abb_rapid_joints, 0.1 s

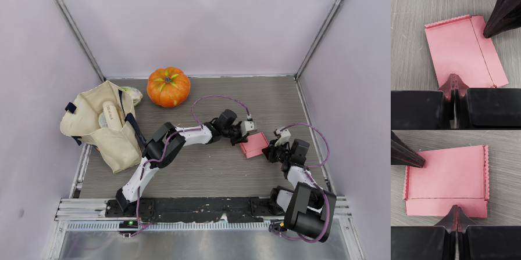R joints -21 61 11 8 -39 -17, 252 -299 39, 77 37 -52, 32 -93 -18, 0. L joints -52 134 93 9 31 18, 302 -218 45, 3 -88 -47, -100 -4 0, 0. Camera -168 12 962, 50 1 -87, -1 -100 -2
T_ROB_R: MoveAbsJ [-21.5,60.6,10.9,8.2,-39.0,-16.6], vmax, fine, tool0;
T_ROB_R: g_MoveTo 0.0;
T_ROB_L: MoveAbsJ [-52.1,134.3,92.7,8.9,30.6,18.4], vmax, fine, tool0;
T_ROB_L: g_MoveTo 0.0;

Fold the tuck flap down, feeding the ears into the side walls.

T_ROB_R: MoveAbsJ [-20.9,62.0,10.2,10.8,-38.1,-16.8], vmax, fine, tool0;
